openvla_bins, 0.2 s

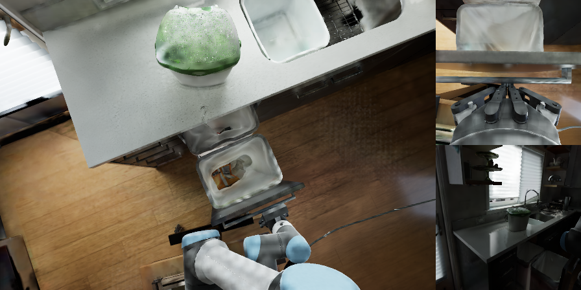R 214 285 986, -11 -13 99, 92 -38 5, 1. Camera 919, 0 -13 -99

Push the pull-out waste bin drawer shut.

124 119 129 130 127 129 0
